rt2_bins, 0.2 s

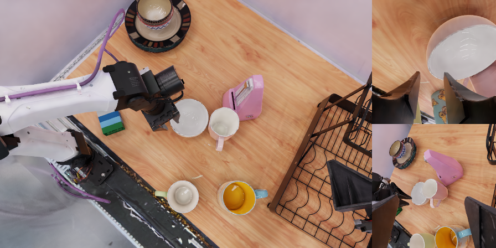R 323 -188 358, 73 62 -30, 38 -72 -58, 86. L 240 157 93, 20 -7 -98, 92 -33 21, 32. Camera 132 2 763, 19 17 -97, 65 -76 0

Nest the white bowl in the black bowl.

0 128 128 128 128 128 128 0 128 128 127 128 129 128 159
